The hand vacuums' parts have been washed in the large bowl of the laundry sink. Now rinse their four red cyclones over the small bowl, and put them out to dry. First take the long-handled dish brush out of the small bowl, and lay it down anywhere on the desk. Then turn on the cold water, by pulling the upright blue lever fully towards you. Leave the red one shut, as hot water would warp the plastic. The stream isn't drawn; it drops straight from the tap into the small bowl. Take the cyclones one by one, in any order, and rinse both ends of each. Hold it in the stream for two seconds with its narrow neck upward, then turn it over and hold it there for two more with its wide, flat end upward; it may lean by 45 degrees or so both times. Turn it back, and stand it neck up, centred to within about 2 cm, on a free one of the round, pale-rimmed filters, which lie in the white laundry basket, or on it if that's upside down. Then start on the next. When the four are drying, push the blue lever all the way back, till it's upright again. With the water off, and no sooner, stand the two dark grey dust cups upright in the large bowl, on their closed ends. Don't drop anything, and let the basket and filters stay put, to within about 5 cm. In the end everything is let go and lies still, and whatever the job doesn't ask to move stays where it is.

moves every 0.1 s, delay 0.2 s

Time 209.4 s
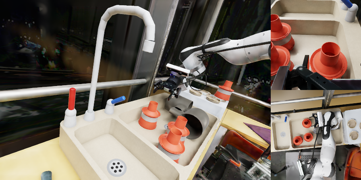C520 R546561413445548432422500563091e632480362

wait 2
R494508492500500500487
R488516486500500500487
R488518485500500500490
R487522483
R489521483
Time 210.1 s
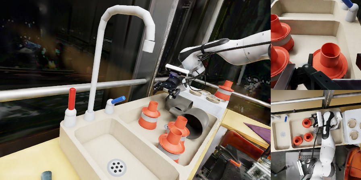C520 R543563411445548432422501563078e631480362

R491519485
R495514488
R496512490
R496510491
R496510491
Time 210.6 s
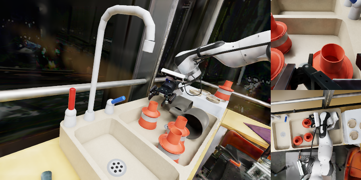C520 R540569407446549431422502563078e629481361

R496510491
R495511490
R496509492
R497508492
R497507493
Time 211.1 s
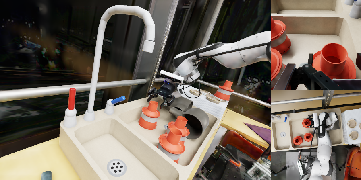C520 R538572405446549432422502563078e628481361

R498505494
R498504495
R499503495
R499503496
R499503496500500502460
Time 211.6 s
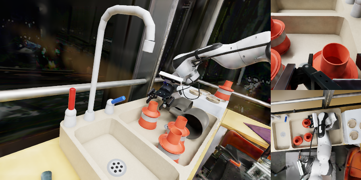C520 R538573405446549432422502563078e628481361

R499503496500500502460
R499502496500500502460
R499501497500500501460
R499499498500500501460
R500498499500500501460
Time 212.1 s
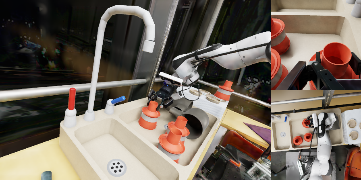C520 R538574404445548432422501563051e628481361

R501498500500500500460
R501498500500500500460
R501499500
hold
hold
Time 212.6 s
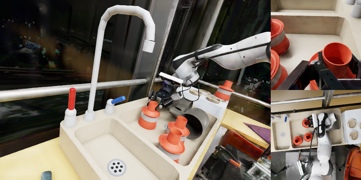C520 R537574404445548432422500563047e628481361

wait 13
R503475497
R505452494
R506432486
R507420479498499500490
R503424462496498500490
R498433449495497500490
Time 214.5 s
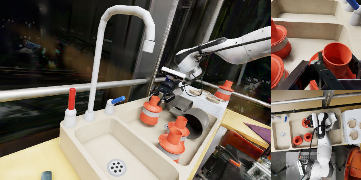C520 R538560402446549432421498562047e630472358

R494451443494497500490
R492466443494498500490
R491474447494498500490
R493483463495500500490
R491485466495500500490
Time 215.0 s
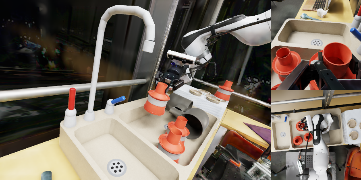C520 R536542386450547427417499556047e632456349

R488485465495500501490
R484483461495499502490
R485485469496499501490
R483487468497499502490
R480488467496498502490
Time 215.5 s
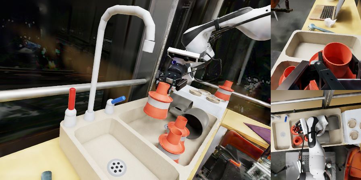C520 R533537370454542422414502552047e632450343

R477489463496498502490
R480491472497499502490
R477494472496499502490
R474496471496499503490
R470498468495498504490
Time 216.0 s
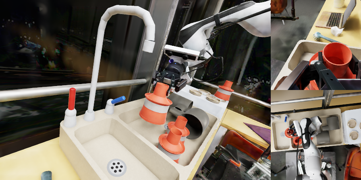C520 R528535358458539418412503547047e630448340

R474499475496499503490
R471502476496498504490
R467505476495498504490
R464507475494498505490
R467507480494498505490
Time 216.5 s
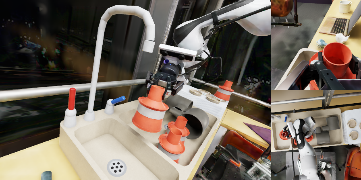C520 R522535345462536415409503542047e626448338

R468507484495498505490
R469505490495499505490
R470503493495500505490
R471501495496500504490
R473501497496500504490
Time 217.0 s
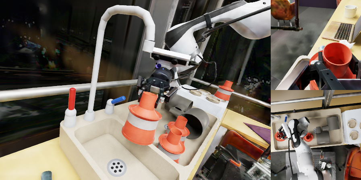C520 R515538334466532412407503537047e622451339

R475500499496500504490
R476500500496501504490
R477500501496501503490
R478501501496501503490
R478500501497501503490
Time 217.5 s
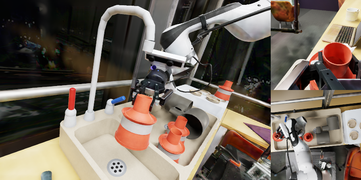C520 R511539330468530410406502534047e619454339

R479500502497501503490
R481499504497502503490
R483499506497502503490
R484498507497502503490
R484498508497502503490
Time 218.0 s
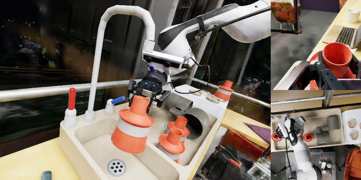C520 R509540328469529410406502533047e618455340

R484498508497502503490
R486499506498502502490
R490500504
R495500502
hold
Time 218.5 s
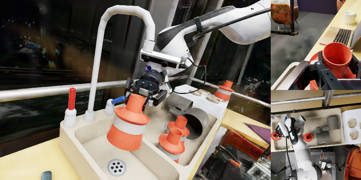C520 R506540330467527410406500535047e617457341

hold
R502498500
R503498500
R503499499
R503499499
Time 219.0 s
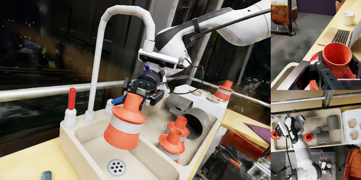C520 R505540330466526410406500535047e616458341

R503499499
R503499499
R503499499
R503499499
R502498499
R502498499
R502499499
hold
R502501499
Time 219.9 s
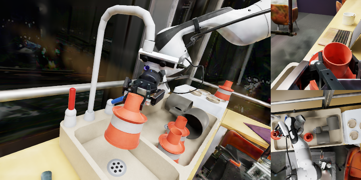C520 R505539331466526410406500535047e616458341

R501501499
hold
hold
hold
hold
